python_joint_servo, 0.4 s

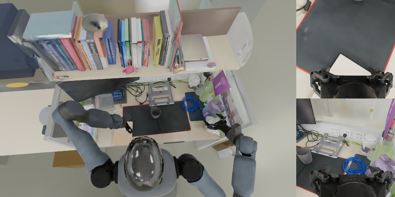R joints -127 51 108 121 49 -34 -51, 304 -459 276, 76 30 -58, 37 -93 0, 103. L joints 125 61 -51 -118 -101 16 -9, 354 126 8, 12 -22 -97, -89 -46 -1, 103. Camera -8 -22 1305, 43 -2 -90, -7 -100 -2
right.servo_j([-2.219, 0.891, 1.877, 2.114, 0.864, -0.590, -0.888])
right.gripper.move(0.103)
left.servo_j([2.177, 1.069, -0.898, -2.054, -1.764, 0.277, -0.157])
left.gripper.move(0.103)

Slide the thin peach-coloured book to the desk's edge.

left.servo_j([2.141, 0.967, -0.820, -2.146, -1.669, 0.267, -0.180])
